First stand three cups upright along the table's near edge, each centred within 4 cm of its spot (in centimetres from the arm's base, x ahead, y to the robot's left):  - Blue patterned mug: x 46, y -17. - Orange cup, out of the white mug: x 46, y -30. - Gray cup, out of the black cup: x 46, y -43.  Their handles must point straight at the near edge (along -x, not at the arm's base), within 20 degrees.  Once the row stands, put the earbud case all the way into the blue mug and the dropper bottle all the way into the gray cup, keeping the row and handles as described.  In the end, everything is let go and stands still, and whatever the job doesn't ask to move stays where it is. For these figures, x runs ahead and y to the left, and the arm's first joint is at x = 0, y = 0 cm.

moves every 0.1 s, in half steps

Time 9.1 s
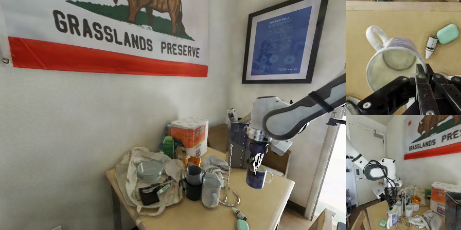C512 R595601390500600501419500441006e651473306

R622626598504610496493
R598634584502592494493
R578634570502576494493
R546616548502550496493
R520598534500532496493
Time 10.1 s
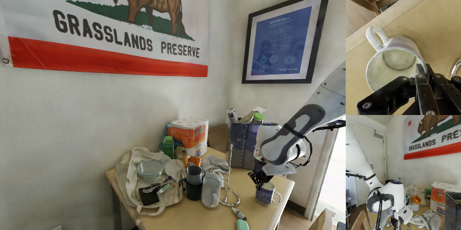C512 R613631403502600502401502489006e642482327

R498520510500506498493
R496512510500506498493
R496508510500506498493
R496506508500506498493
R498508508500506498493
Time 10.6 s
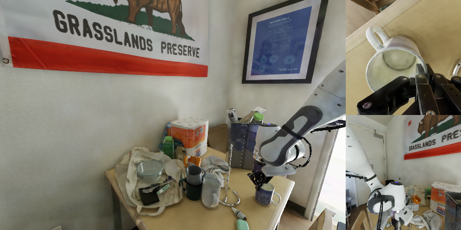C512 R613633404502600502400502490006e641483328

R498508506500504498523
R498506504500502498523
R498504502500502498523
R500504498500500498513
R502506494
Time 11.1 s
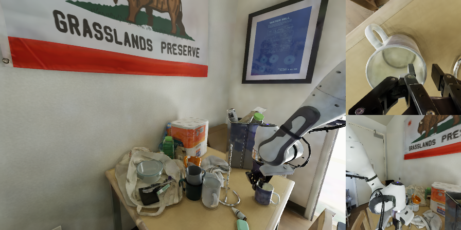C512 R613633405502600502400502493029e641484329

R502504494
R502504494
R502500496
hold
hold
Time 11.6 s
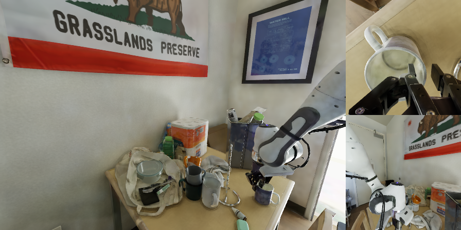C512 R613634405503600502400503492029e641484329

R504498498
R504498498
R504498498
R504498498
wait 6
R500474500
R500450500
R498402506498508504500
R498362512496516506500
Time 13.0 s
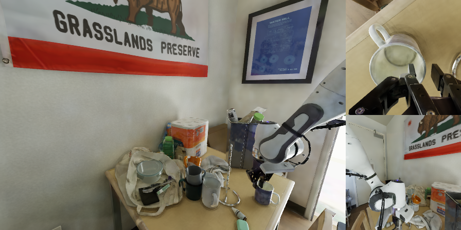C512 R613628405503600502400503493029e642482326

R490332536492534510500
R482320556488548514500
R454332580482560518526
R432354596478568520526
R400390610474572520523
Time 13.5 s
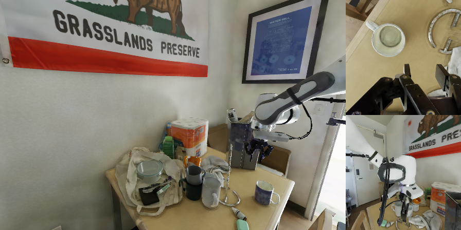C512 R608595415493600495404495526045e648477319

R374422618472576518514
R348462618468574514505
R330492616464574512500
R312524604464568512500
R300542594464564510500
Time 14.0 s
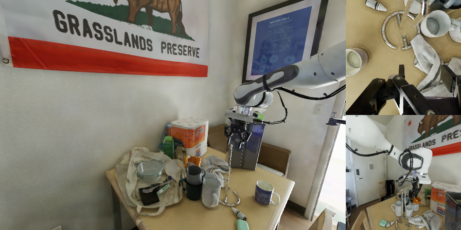C512 R583585431480597485427495568055e638487333

R302560578466558508500
R304570568466552508500
R332578554472542508500
R356582544476532508500
R396576534482522508500
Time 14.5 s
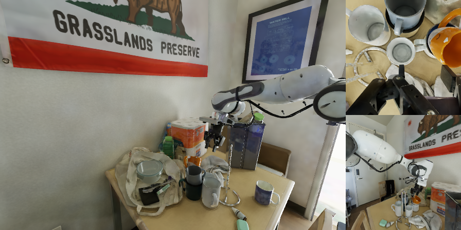C512 R554597439473594477450507586055e625508348

R424566524486516508500
R448548518490512508500
R462536512492508508500
R472520510494506508500
R476510508494504508500
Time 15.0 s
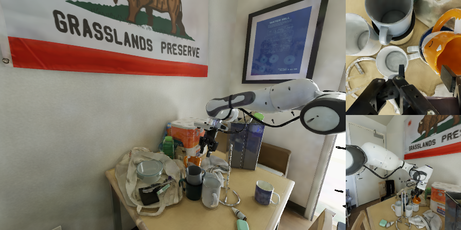C512 R549605440472593476454510588055e622517353

R478506506494504508500
R480504506494504508500
R480506504494502508500
R482506504494502508500
R486508504496502508500
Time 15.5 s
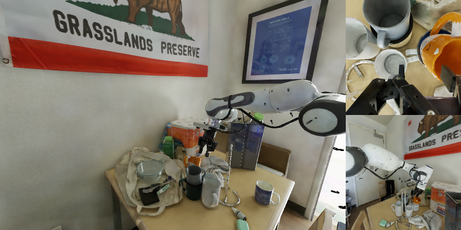C512 R547605440470592475455510589055e622519353

R492506506496502506500
R498502506
R500498504
R500496502
R498496498
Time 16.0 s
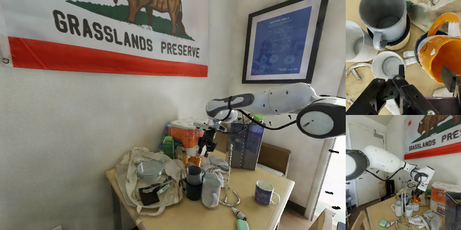C512 R546606441468591474456510589055e622521355

R498498496
R500500496
R502500496
R502500498
R502500498
R502500498
hold
R492520500502498506500
R482540500504496514500
R478558498504496514500
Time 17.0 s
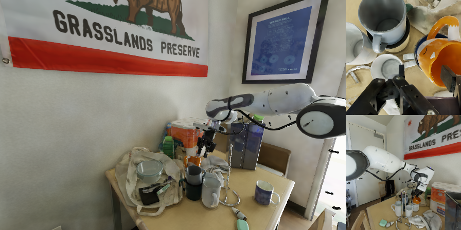C512 R544607441466590473455509589055e622522355

R478570498504496512500
R484564498504496508500
R486552500504496506500
R490532502504496506500
R494516504504496506500
